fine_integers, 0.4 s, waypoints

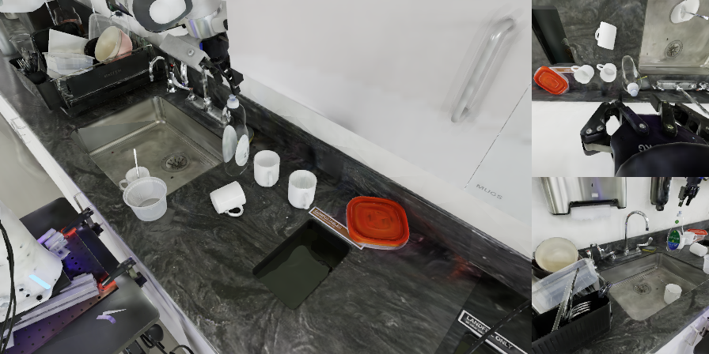R 606 -124 457, 26 -1 -97, 2 100 0, 60. Camera 102 -749 924, 51 49 -71, 70 -72 1
60619,-12437,45746,263,28830,-81,6018

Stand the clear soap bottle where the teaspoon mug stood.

62267,-12367,39980,187,28792,-66,5983
